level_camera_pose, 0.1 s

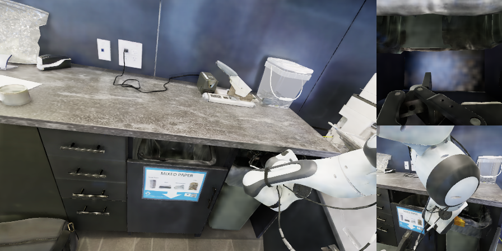R 465 533 689, 3 38 93, -100 3 2, 88. Camera 391, 10 53 84, 98 -18 0
R616633422503538593400503502088

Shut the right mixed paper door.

R616633422502537593400503501088
